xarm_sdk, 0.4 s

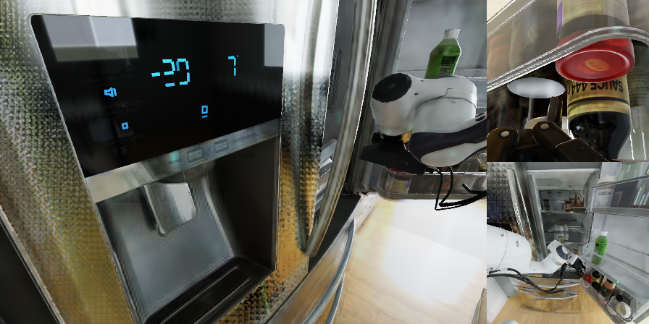R 437 -270 175, 1 -72 -70, 100 2 0, 75. Camera 265 552 498, 66 -62 -43, -69 -72 -3
arm.set_servo_cartesian([437.5, -269.7, 174.9, -179.6, 45.9, 91.5])
arm.set_gripper_position(727)

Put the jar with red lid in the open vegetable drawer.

arm.set_servo_cartesian([428.3, -286.2, 164.7, -180.2, 46.1, 101.7])
arm.set_gripper_position(732)
